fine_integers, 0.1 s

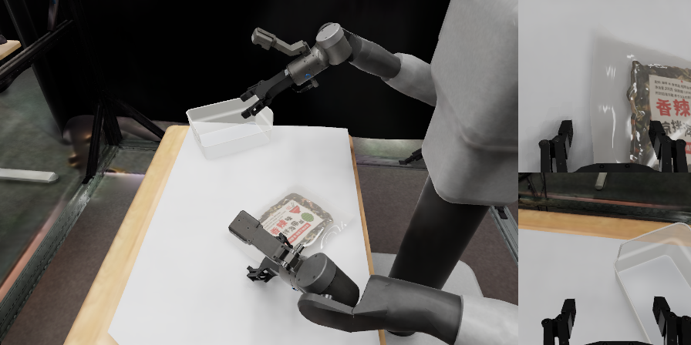R 469 -215 184, 81 14 -58, 17 -99 0, 72. L 390 126 30, 42 -64 -65, -56 -74 37, 72. Camera 350 596 680, 8 -75 -66, -99 -10 0
46874,-21479,18380,-27145,-2312,-14082,7240,39040,12580,3002,23591,-5780,8196,7240

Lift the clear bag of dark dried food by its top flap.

46874,-21479,18380,-27145,-2312,-14082,7240,38695,12213,2995,23629,-5755,8195,7240
